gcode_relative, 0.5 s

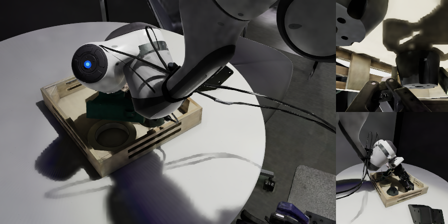R 660 -264 28, 19 -70 -69, 96 27 0, 57. Camera 250 410 650, 30 -67 -68, -91 -41 0

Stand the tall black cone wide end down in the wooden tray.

G91 G1 X-0.5 Y0.3 Z0.9 A0.0 B0.0 C0.0 S76.3
